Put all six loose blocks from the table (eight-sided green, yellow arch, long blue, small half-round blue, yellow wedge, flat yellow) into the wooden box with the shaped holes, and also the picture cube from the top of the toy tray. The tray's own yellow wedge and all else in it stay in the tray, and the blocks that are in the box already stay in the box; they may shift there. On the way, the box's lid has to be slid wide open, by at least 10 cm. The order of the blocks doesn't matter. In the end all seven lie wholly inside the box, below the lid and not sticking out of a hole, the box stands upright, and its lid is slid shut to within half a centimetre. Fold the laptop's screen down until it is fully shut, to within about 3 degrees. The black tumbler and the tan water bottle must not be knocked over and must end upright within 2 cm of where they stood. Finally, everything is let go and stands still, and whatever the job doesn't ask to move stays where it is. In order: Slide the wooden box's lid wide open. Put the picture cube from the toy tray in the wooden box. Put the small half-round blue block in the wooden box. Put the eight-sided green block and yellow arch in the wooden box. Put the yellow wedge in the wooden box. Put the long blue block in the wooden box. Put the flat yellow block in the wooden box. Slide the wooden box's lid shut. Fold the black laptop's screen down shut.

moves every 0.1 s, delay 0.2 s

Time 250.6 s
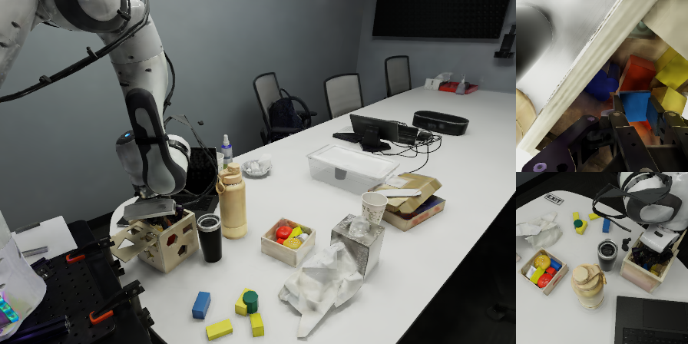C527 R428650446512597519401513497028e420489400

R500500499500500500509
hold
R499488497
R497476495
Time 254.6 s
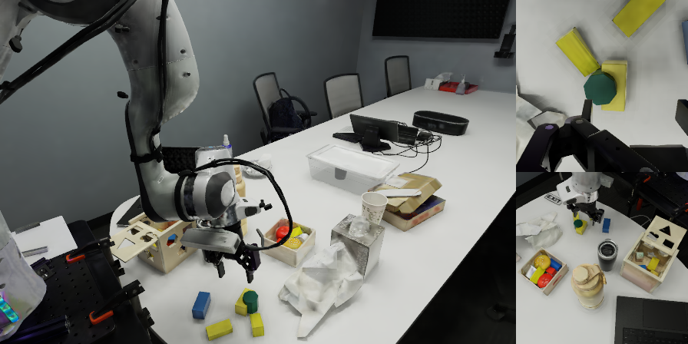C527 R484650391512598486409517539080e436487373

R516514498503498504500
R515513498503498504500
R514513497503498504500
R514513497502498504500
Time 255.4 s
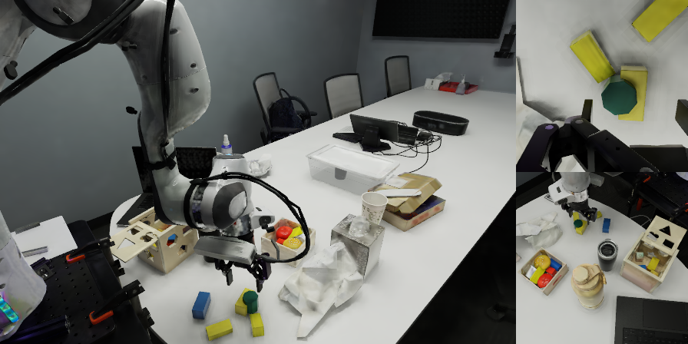C527 R489654388506599486408511538080e441491366

R507508503502499502500
R507508502502499502500
R506507501
R505506500
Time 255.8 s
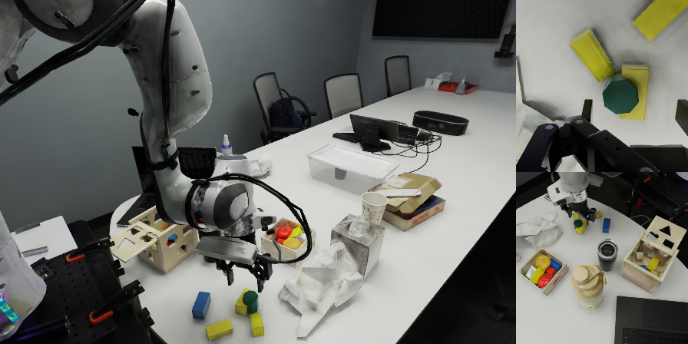C527 R490654389506599487408510538080e442492365

R502504500
hold
hold
R499498502
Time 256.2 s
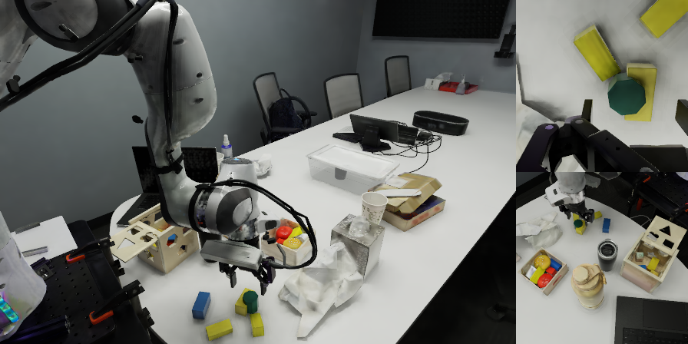C527 R491656388504599488407508537080e443494364

R500498501
R500498500
R500498499
R500498499
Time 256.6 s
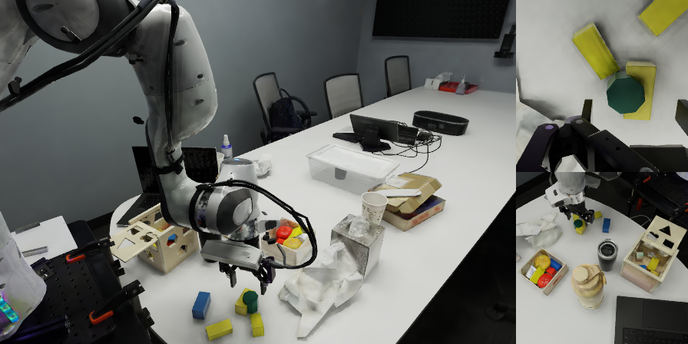C527 R491656389504599489407508537080e444494364

R500498499
R500498499
R500498499
R500498499
R500498499
R500498499
R499498499
R499499499
R498499499
R498500499
R498500499
R498511497
R498521496500501500500
R499531496
R501539498501502499500
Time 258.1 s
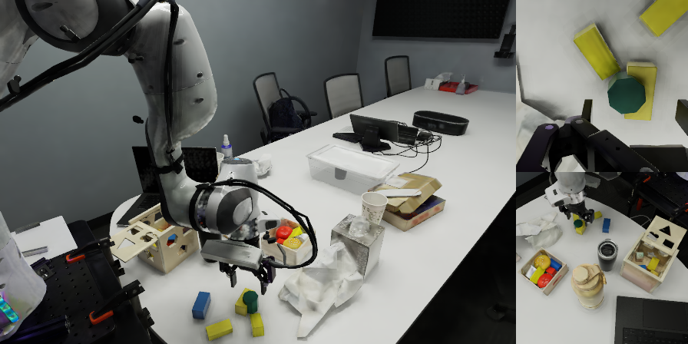C527 R491656388504599488407509537080e444494364

R505534502502502499495
R507527505502502498495
R508518507503501498491
R508512507503501497494
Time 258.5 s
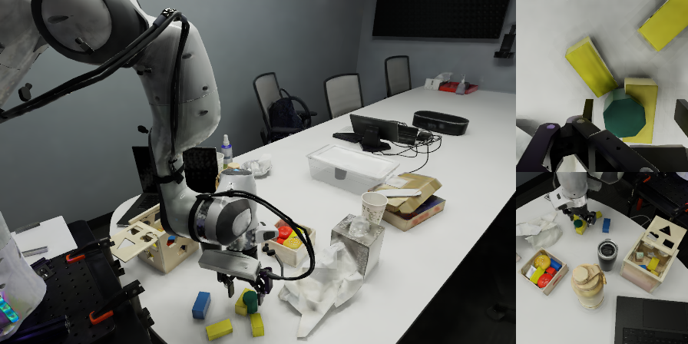C527 R489663386503599486408508537077e446498366

R508510506502501497489
R507509506502501498493
R505509505502501498460
R503508504502500499460
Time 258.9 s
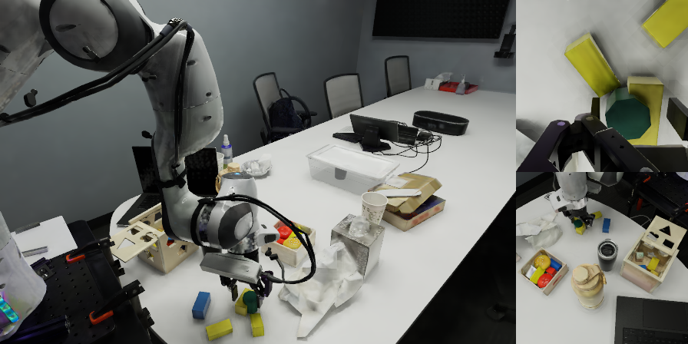C527 R490664386504599487408508538064e447500367

R501506502501500500460
R500503500500500500460
R499490501500501500460
R498478502500501500460
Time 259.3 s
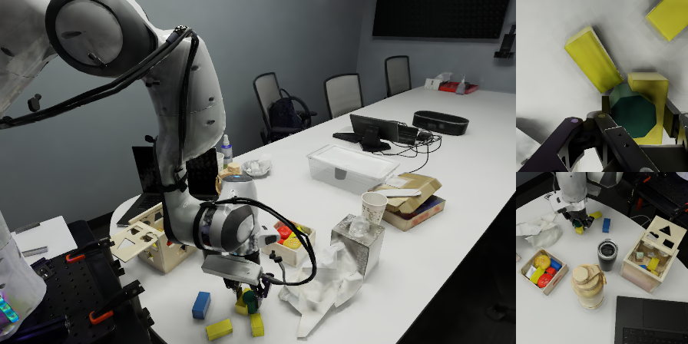C527 R491666388505599488408509538050e447502367

R489458510500506499490
R479440518500511498490
R464428526499516498490
R465440517498513500490
